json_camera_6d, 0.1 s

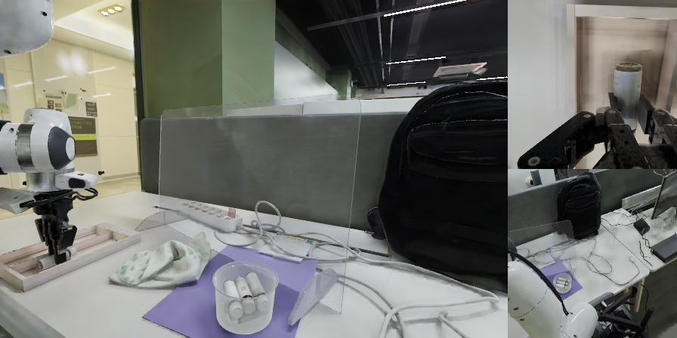R -478 212 603, -4 99 14, -89 -10 44, 23. Camera 327, 1 -99 -14
{"arm": {"position": [-0.478, 0.212, 0.603], "rotation": [-0.449, 0.106, -0.887, -0.892, -0.099, 0.440], "gripper": 0.023}}

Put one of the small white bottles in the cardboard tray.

{"arm": {"position": [-0.472, 0.214, 0.600], "rotation": [-0.457, 0.116, -0.882, -0.889, -0.077, 0.451], "gripper": 0.000}}
